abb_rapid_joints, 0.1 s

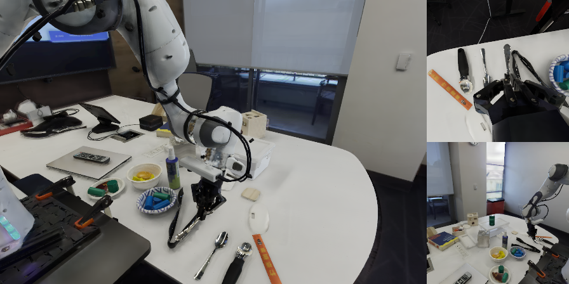R joints -48 48 13 -108 -28 128 -6, 386 -310 83, -44 7 -90, 16 99 -1, 13. Camera -72 -651 614, 76 48 -43, 53 -85 -2
MoveAbsJ [-47.7,47.9,13.1,-107.8,-27.9,127.5,-5.7], vmax, fine, tool0;
g_MoveTo 12.6;

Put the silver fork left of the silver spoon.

MoveAbsJ [-47.1,50.4,10.1,-109.4,-35.6,131.3,-11.9], vmax, fine, tool0;
g_MoveTo 0.0;
